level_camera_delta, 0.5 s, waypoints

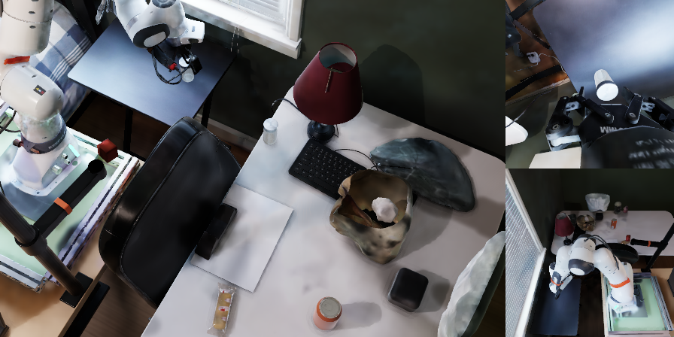R -215 1601 1240, 11 99 10, -65 0 76, 87. Camera 1541, 0 88 47, 100 0 0

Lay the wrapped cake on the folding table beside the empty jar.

R567383429499522501501
